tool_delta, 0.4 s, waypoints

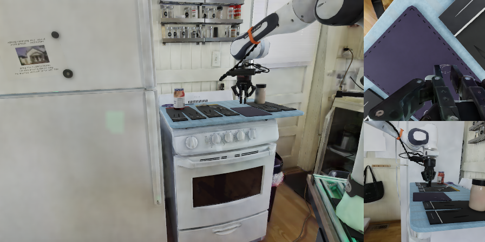R 332 204 1029, 1 100 -1, -83 1 56, 18. Camera 311, -1 28 96, 100 4 0

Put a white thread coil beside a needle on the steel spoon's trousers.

R581563497499500448482
